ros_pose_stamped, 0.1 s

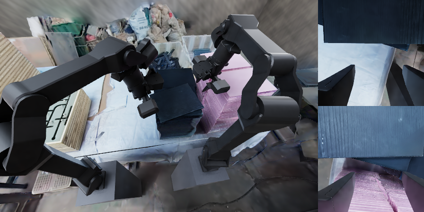R 282 -250 381, 8 18 -98, 97 21 12, 50. L 225 -5 373, 9 -23 -97, -97 -22 -4, 51. Camera -80 -8 766, 58 -9 -81, -14 -99 0
right_pose: {position: {x: 0.2817, y: -0.2499, z: 0.3808}, orientation: {x: -0.620, y: -0.778, z: -0.096, w: 0.024}}
right_gripper: {position: 0.0505}
left_pose: {position: {x: 0.2248, y: -0.0052, z: 0.3733}, orientation: {x: 0.773, y: -0.622, z: 0.108, w: 0.060}}
left_gripper: {position: 0.0513}

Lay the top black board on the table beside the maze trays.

right_pose: {position: {x: 0.2807, y: -0.2500, z: 0.3697}, orientation: {x: -0.622, y: -0.777, z: -0.088, w: 0.035}}
right_gripper: {position: 0.0110}
left_pose: {position: {x: 0.2268, y: -0.0105, z: 0.3634}, orientation: {x: 0.774, y: -0.621, z: 0.107, w: 0.060}}
left_gripper: {position: 0.0593}
